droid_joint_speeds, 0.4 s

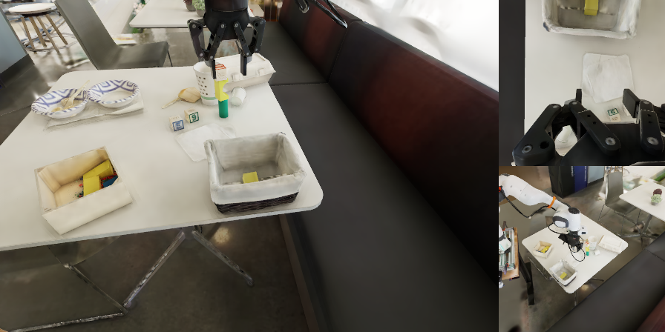R joints -31 30 2 -96 -2 126 -64, 582 -337 198, -2 0 -100, -57 82 1, 60. Camera 114 -511 408, 70 18 -69, 28 -96 2

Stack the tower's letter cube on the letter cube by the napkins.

[0.22, 0.34, 0.05, 0.70, -0.03, -0.36, 0.17, 0.34]
